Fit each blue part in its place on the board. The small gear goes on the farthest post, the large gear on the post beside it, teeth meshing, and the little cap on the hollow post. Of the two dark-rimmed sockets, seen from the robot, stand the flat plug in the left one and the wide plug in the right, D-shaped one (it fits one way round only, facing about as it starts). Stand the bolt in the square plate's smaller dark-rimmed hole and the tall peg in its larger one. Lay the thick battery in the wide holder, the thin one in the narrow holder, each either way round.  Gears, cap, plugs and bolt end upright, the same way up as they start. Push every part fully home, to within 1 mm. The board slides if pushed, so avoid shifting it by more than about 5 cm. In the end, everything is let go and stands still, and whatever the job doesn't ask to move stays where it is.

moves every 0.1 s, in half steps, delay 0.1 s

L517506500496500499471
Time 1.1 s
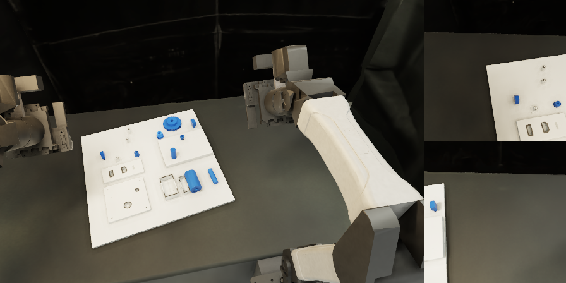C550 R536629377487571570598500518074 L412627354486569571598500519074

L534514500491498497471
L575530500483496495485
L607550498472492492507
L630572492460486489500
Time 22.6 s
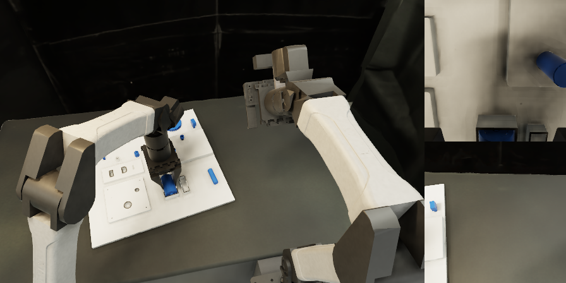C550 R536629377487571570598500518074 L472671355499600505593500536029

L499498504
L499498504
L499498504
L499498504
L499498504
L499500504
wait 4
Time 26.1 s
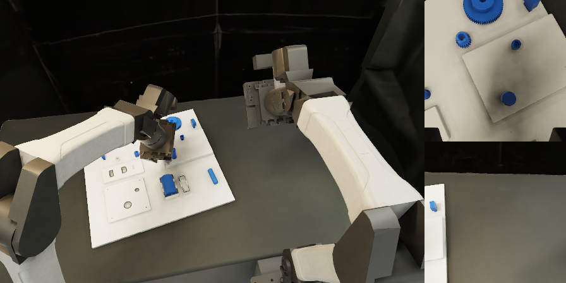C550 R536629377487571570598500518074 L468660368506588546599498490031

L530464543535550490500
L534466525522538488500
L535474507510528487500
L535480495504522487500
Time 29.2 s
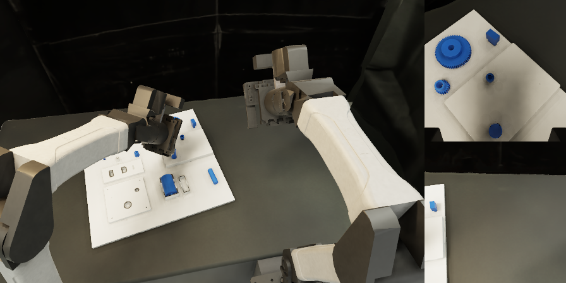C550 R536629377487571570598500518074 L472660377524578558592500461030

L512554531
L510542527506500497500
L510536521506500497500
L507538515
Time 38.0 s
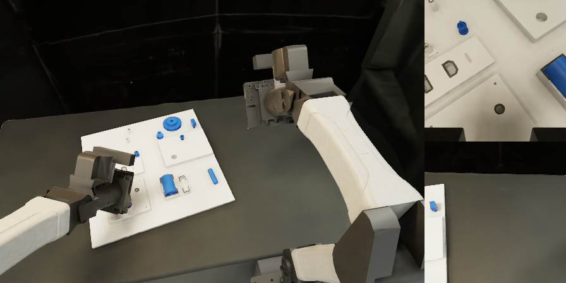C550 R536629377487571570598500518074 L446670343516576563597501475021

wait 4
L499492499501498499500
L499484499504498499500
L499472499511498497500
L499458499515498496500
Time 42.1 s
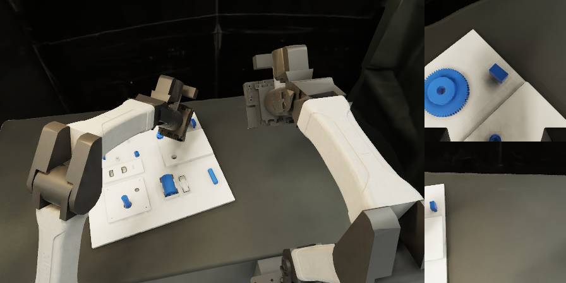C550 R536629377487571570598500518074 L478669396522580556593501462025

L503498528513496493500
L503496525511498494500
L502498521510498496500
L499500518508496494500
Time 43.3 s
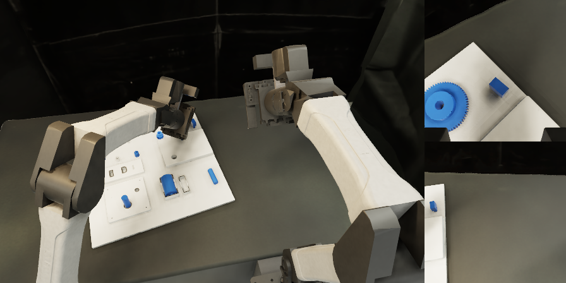C550 R536629377487571570598500518074 L479669400524576560593501462025

L497502497
hold
L497502497
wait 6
L499500499500500500475
L499500499500500500475
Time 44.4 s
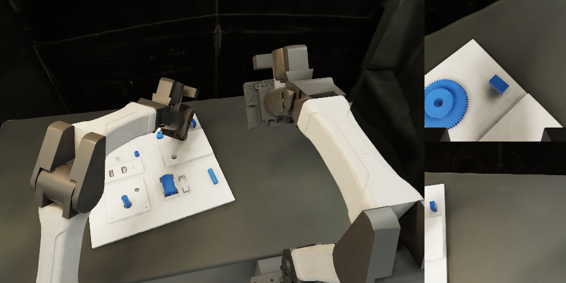C550 R536629377487571570598500518074 L479670400524576560593501462018

L497500500500500500487
L499500499500500500490
L499500499500500500490
L499500499500500500490
L499490499
L499480499503500500490
L499464499506500497490
L497446497510500496490
L499434496508500497490
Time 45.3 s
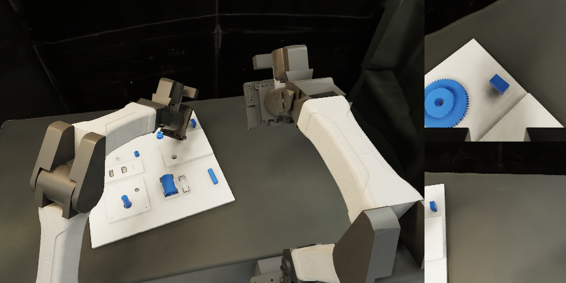C550 R536629377487571570598500518074 L479670399524576560593501463009

L498424493508500497490
L491398475504498499490
L482374458
L462380419497496500490
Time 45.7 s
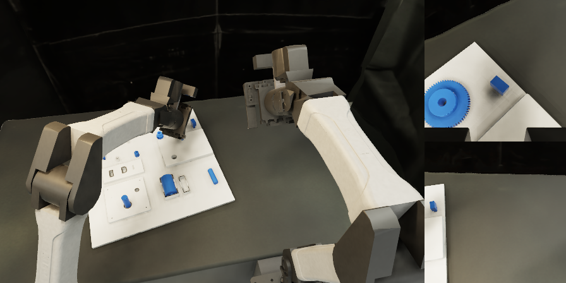C550 R536629377487571570598500518074 L479668399524575561593501463010

L442396388492492503490
L422436360485490504490
L413466349482488507490
L410486346482488507490
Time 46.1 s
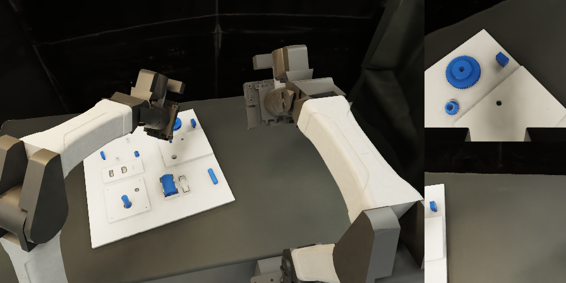C550 R536629377487571570598500518074 L470654382522578559594500465009

L413488349482488507490
L425502374487488504490
L433518396490490504490
L451538438494494503490
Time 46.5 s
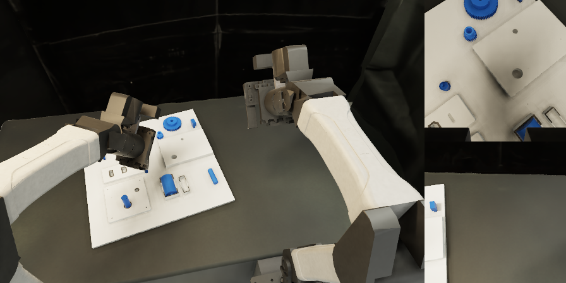C550 R536629377487571570598500518074 L458656361517584552595499470009

L467548476
L485530510507500501490
L499512533516502498490
L506498540516504498490
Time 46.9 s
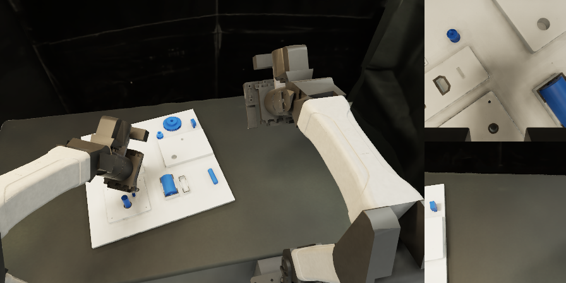C550 R536629377487571570598500518074 L450667349512589544597499475009

L505496535516504498490
L505492527511504500490
L503490523511504500490
L505488521508504500490
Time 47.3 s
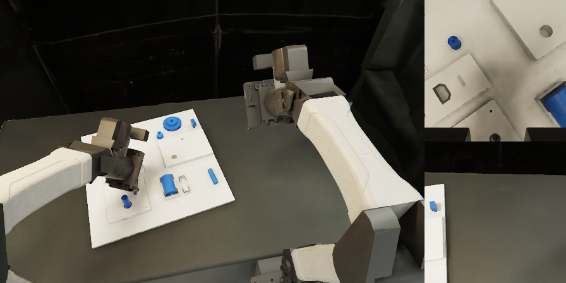C550 R536629377487571570598500518074 L450668352512588547597499476009

L505488518508504500490
L503488517508504500490
L503488517508504500490
L503490514506502500490
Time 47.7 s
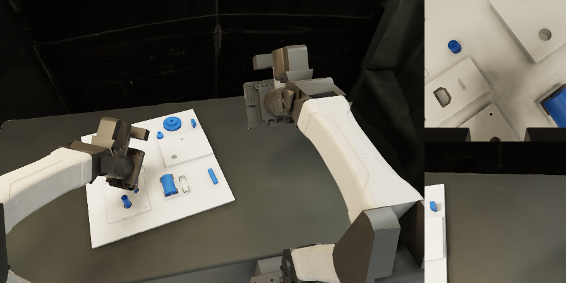C550 R536629377487571570598500518074 L450668352512587548597500475009

L503492508
L502492507
L503492506
L501494504
L501494504
L501494504
L501494504
L501494504
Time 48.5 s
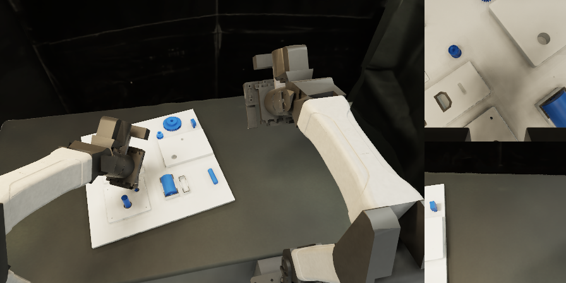C550 R536629377487571570598500518074 L450667354513586549597500474009

L500496503
hold
hold
hold
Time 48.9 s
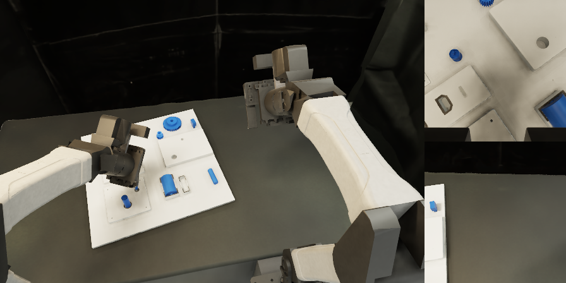C550 R536629377487571570598500518074 L450666354513586550597500474009

L499508499497500500490
L500514500496500501490
L500516500494500503490
L499516501
L500510503496500501490
L500508503
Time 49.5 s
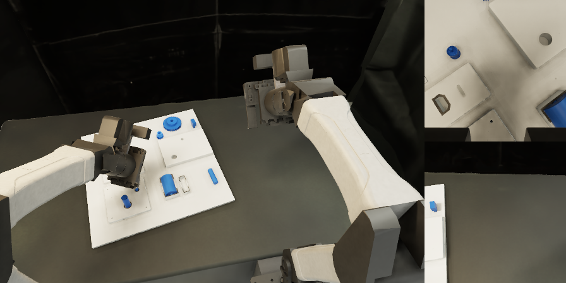C550 R536629377487571570598500518074 L450668354513587548597500474009

L501508504
L503506506
L501504504511500497490
L501502501523500494490
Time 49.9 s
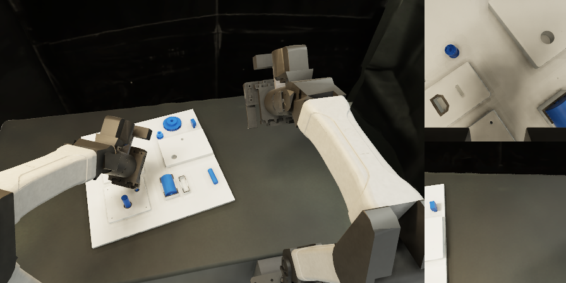C550 R536629377487571570598500518074 L450670354512588547597500474009

L501506499527500493490
L500506497527500493490
L500506497524500493490
L500506494524500493490
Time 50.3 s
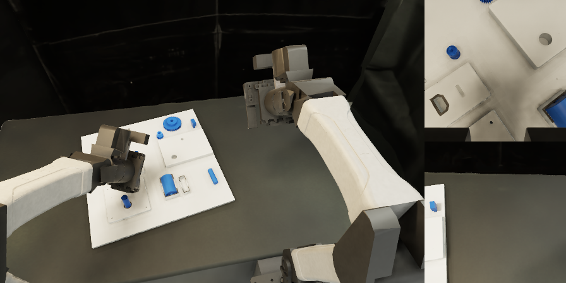C550 R536629377487571570598500518074 L450671354514582555597501474009

L499506496518500495490
L499506496511500497490
L500506497507500498490
L500508497
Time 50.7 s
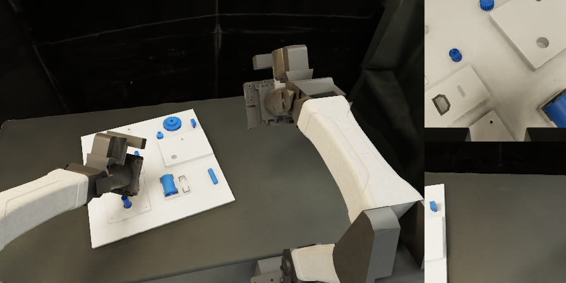C550 R536629377487571570598500518074 L450671354516578561597501474009

L500508497
L500508497
L500506497
L500508497
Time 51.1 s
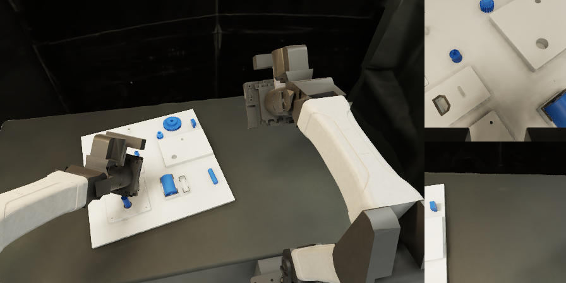C550 R536629377487571570598500518074 L450671354516577562597501474009

L500508497
L500506497
L499506496
L499508496
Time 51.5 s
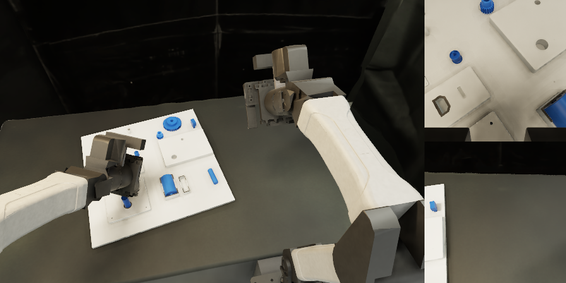C550 R536629377487571570598500518074 L450671354516576563597501474009

L500508494
L499506496
L499506496
L500506494
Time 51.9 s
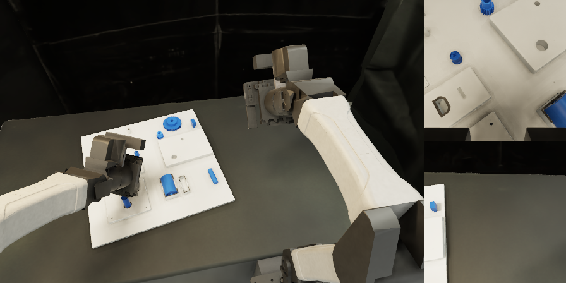C550 R536629377487571570598500518074 L450671354517576563597501474009

L499502496
L500498497
L500498497497500500514
L500498497497500500512
L500498497497500500512
hold
L499500496
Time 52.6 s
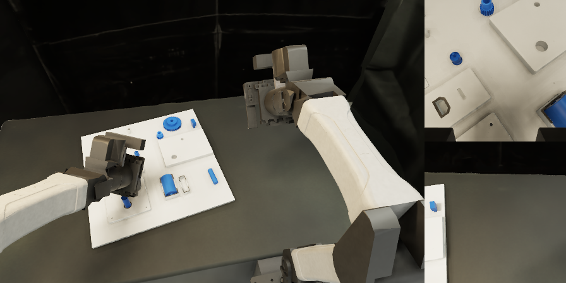C550 R536629377487571570598500518074 L450670354517576563597501474021

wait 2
L499492496500500500500
L499484496
L499472496507500498500
L499460499511500497500
L497454509507498498500
L493464516500498500500
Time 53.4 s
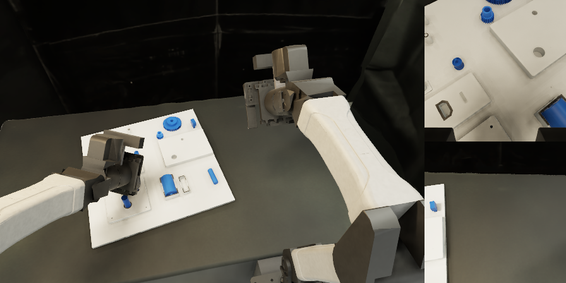C550 R536629377487571570598500518074 L450668355517574565597501474021

L485472553483492503500
L477476587472488506500
L472492612459486508506
L468506608451486511507
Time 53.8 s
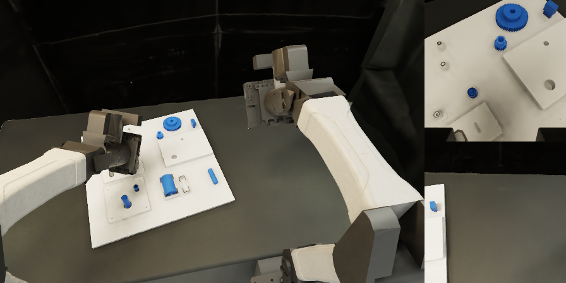C550 R536629377487571570598500518074 L449661365514574566598501478021

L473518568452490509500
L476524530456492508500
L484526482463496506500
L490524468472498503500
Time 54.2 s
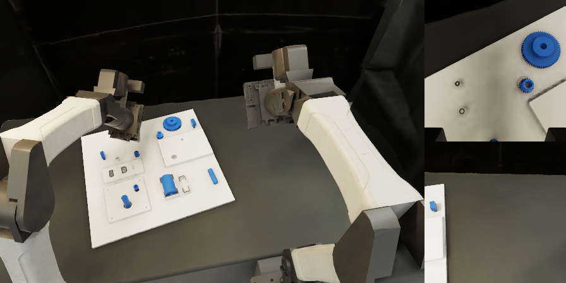C550 R536629377487571570598500518074 L445659387508584554599500485027

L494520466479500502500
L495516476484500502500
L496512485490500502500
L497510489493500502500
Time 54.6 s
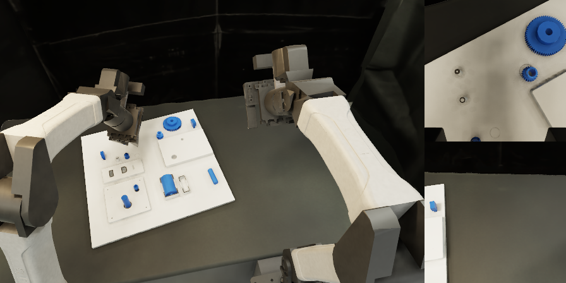C550 R536629377487571570598500518074 L444661384507588548599500485027

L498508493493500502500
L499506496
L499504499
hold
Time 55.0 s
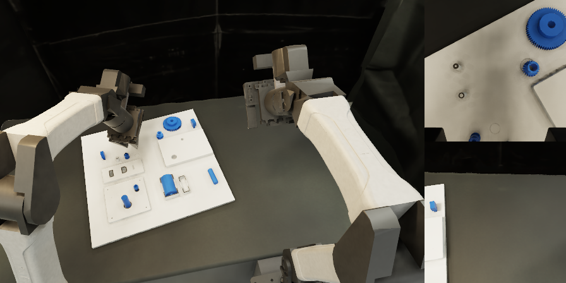C550 R536629377487571570598500518074 L444662382506589545599500485027

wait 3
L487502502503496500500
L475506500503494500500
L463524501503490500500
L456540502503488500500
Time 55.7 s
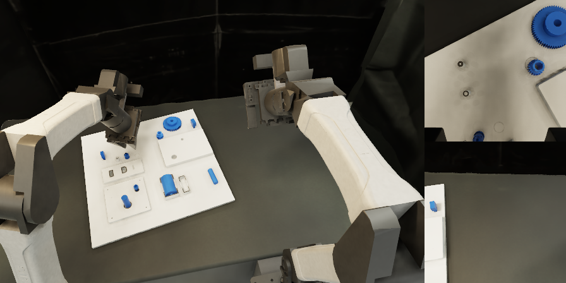C550 R536629377487571570598500518074 L442662382505590544599500487027

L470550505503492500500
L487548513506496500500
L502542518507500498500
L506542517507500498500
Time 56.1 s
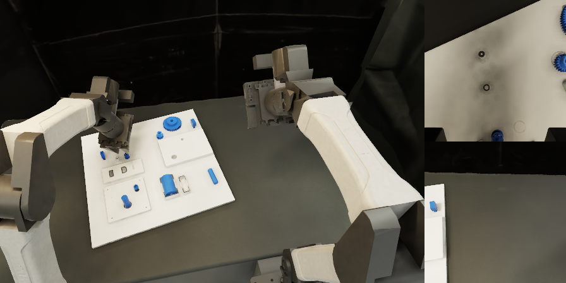C550 R536629377487571570598500518074 L436668382503590543600500492027

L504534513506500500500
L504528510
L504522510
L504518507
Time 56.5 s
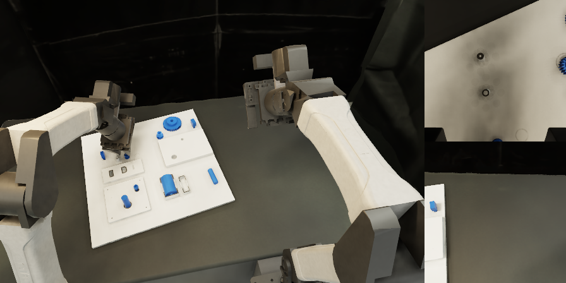C550 R536629377487571570598500518074 L436671383503590543600500492027

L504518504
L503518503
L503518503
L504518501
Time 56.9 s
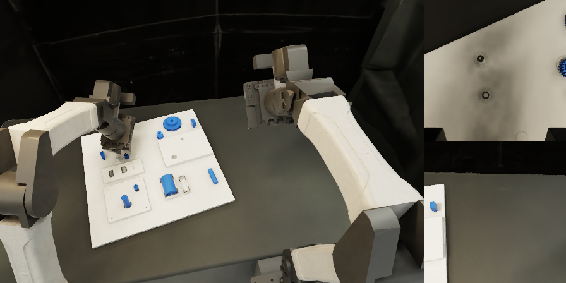C550 R536629377487571570598500518074 L437671383503590544600500492027

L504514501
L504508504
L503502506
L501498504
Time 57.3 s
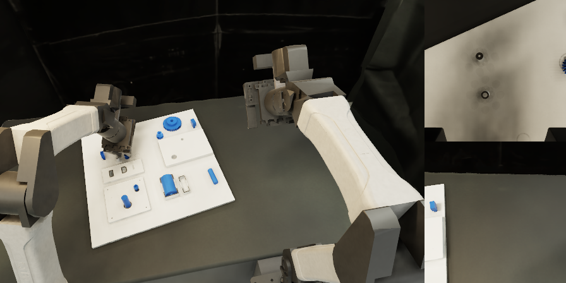C550 R536629377487571570598500518074 L437673383503589545600500492027

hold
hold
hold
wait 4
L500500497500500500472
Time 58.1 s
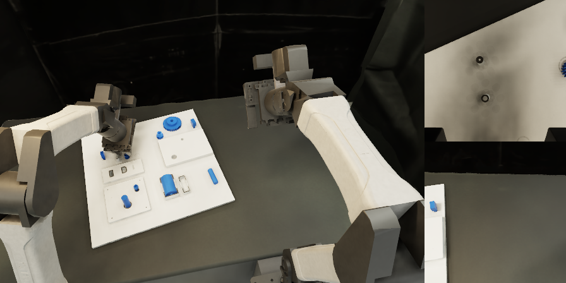C550 R536629377487571570598500518074 L437673384503589546600500492027

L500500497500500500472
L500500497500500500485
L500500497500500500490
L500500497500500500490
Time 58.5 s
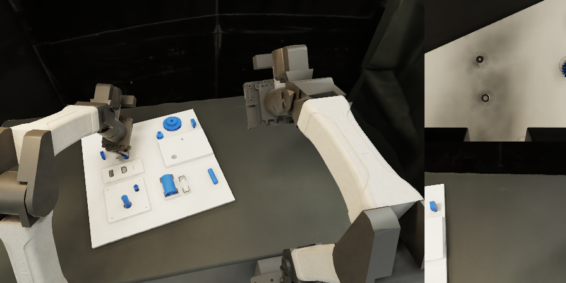C550 R536629377487571570598500518074 L437673384503589546600501492010

L500500497500500500490
L500492497
L500486497503500500490
L500476497506500500490
L500464497507500498490
L499452496508500500490
L497438494510500498490
L493416485518496498490
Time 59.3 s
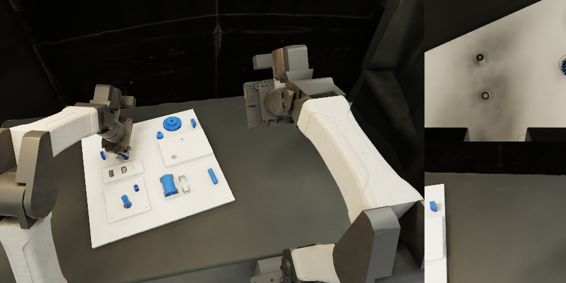C550 R536629377487571570598500518074 L436673383503589546600501492010

L487400473527494498490
L480422469533494498490
L474446483538492498490
L472482509533492498490
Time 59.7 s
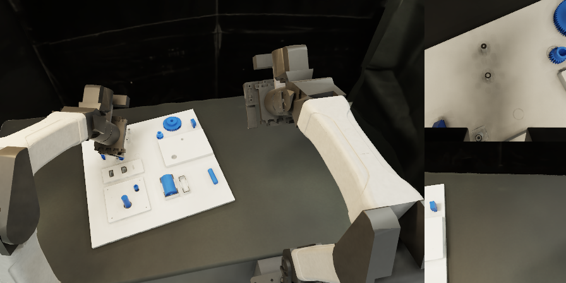C550 R536629377487571570598500518074 L436665376504585553600500492010

L474502530524494498490
L481498543521496498490
L488494544518498498490
L493500533513498498490
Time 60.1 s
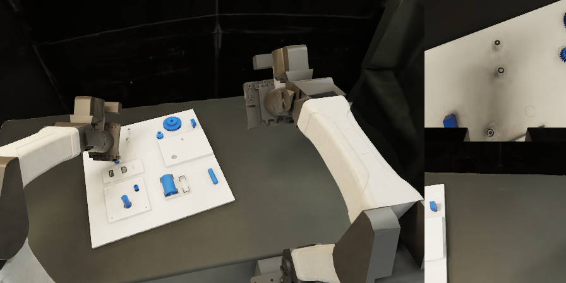C550 R536629377487571570598500518074 L432667375502581559600500495010

L493506521507500498490
L495504514
L495498514
L495496514
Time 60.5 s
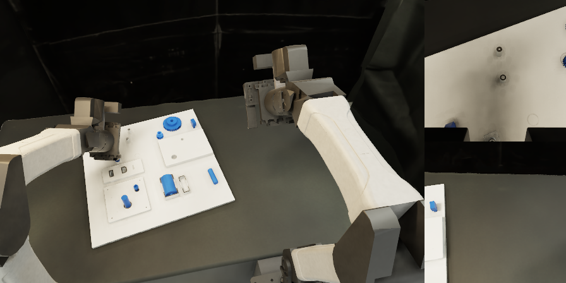C550 R536629377487571570598500518074 L432668377502579562600501496010

L496496513
L496496513
L497496511
L499496510
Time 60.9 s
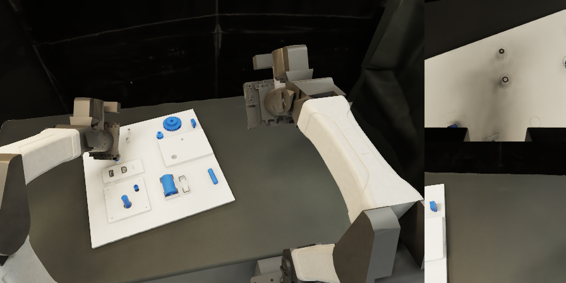C550 R536629377487571570598500518074 L431668378502578562600501497010

L500494508
L502492507
L502492507
L503492506
L503492506
L503492506
L503492506
L501492504
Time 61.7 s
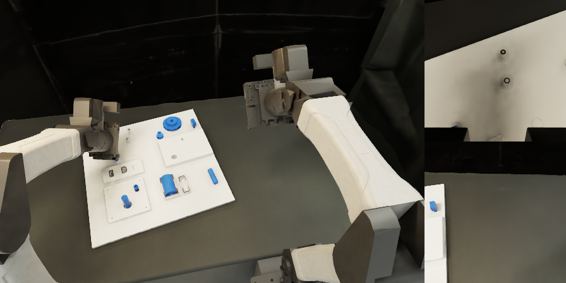C550 R536629377487571570598500518074 L431668379502578562600501497010

L500496503
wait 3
L500504500
L497510500497498500490
L497514500
L497516500
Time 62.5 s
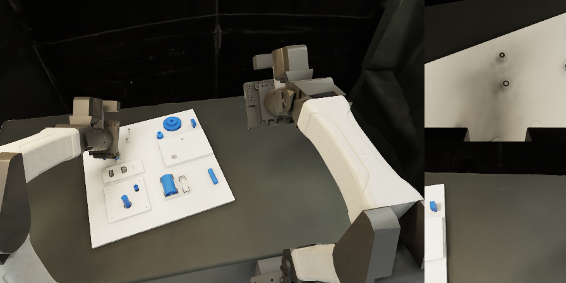C550 R536629377487571570598500518074 L431668379502578563600500496010

L499516501496498501490
L499512501
L499512504
L499512504
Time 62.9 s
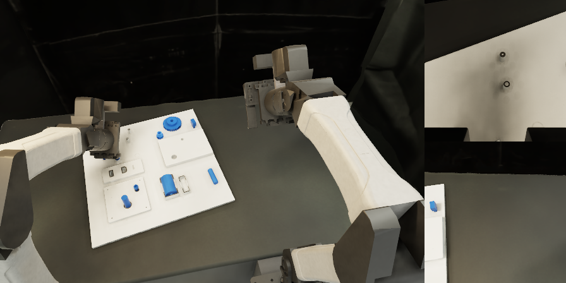C550 R536629377487571570598500518074 L431669380502578562600500496010

L499512504493498502490
L499510504490498502490
L500510503484498502490
L500510500479498502490
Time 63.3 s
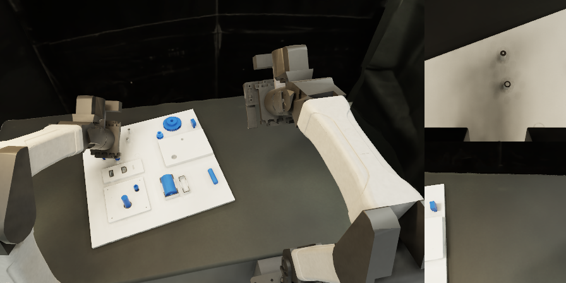C550 R536629377487571570598500518074 L431670380502581559600500496010

L499510499477500500490
L500510497479500502490
L500510494484500502490
L499508496490498502490
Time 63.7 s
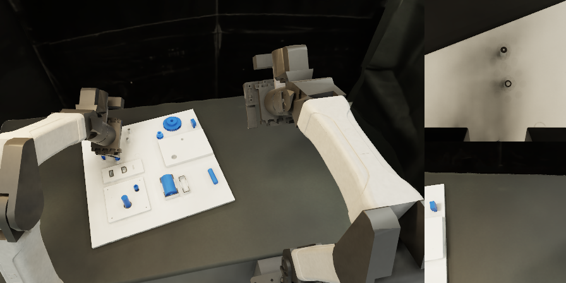C550 R536629377487571570598500518074 L431670380502586551600500496010

L500508494
L500508494
L499508496
L499508496
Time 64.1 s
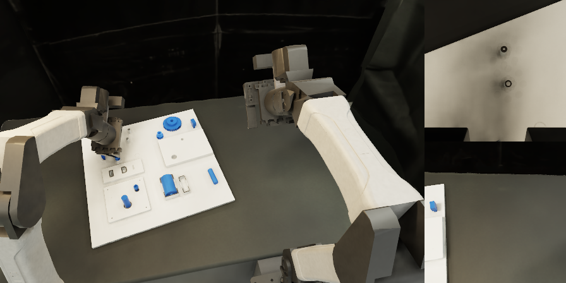C550 R536629377487571570598500518074 L431670381502587549600500496010

L499508496
L500506494
L501506496
L501506496
L501506496
L501506496
L501506496
L500502497
L499498499
L499498499500500500514
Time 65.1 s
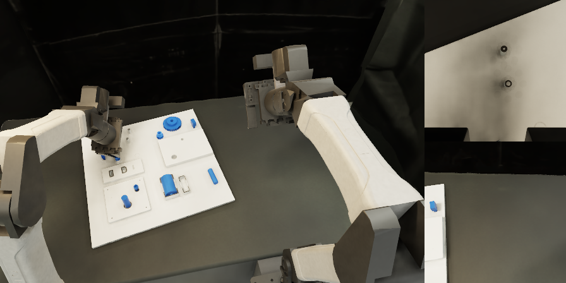C550 R536629377487571570598500518074 L431670381502588548600500496010

L499498499500500500514
L500498497500500500513
L501496499
L500492500
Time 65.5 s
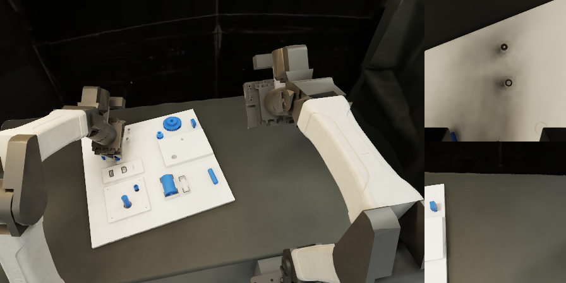C550 R536629377487571570598500518074 L431671380502588547600500496023

L500490500
L500492500
L500484500
L500478500506500500500
L500464500508500500500
L500452500511500500500
L497444500514494500500
L494440497516486501500
L486440492517470503500
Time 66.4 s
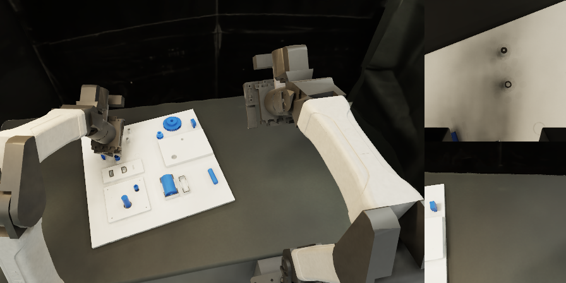C550 R536629377487571570598500518074 L431669381501587549600500497023

L479446488518456504500
L473460482518444504500
L470472482521436504500
L469480486523434505500
